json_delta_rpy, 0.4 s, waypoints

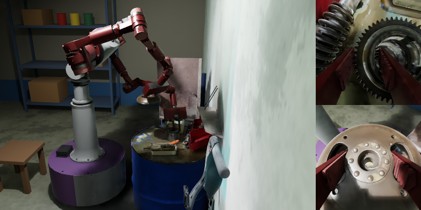R 331 -19 335, -48 51 -71, 73 68 -1, 57. L 525 53 67, 16 -44 -88, -94 -35 1, 32. Camera 572 -1778 923, -10 93 -34, 99 10 0

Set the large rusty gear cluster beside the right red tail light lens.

{"right": {"position": {"x": 0.1, "y": -0.2, "z": -0.2}, "rotation": {"roll": 0.1, "pitch": -0.1, "yaw": 0.0}, "grip": 0.17}, "left": {"position": {"x": 0.7, "y": -0.5, "z": -0.9}, "rotation": {"roll": -0.1, "pitch": -0.6, "yaw": -0.4}, "grip": 0.50}}
